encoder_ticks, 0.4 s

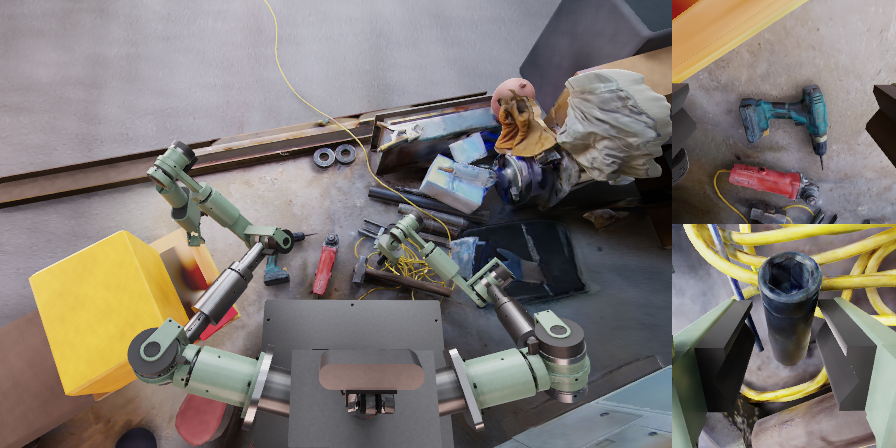R joints 135 -89 -122 -67 28 94 90, 425 -146 48, 8 -1 -100, -70 -71 -6, 31. L joints 10 108 -134 -102 81 141 -31, 405 465 409, 0 3 -100, 100 2 0, 75. Camera 2 56 1491, 36 0 -93, 1 -100 1
3582,1037,658,1287,2362,3123,3069,31,2162,3278,519,888,2974,3658,1699,75

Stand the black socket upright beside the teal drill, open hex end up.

3581,1037,657,1291,2361,3119,3068,30,2162,3278,519,888,2974,3658,1699,75
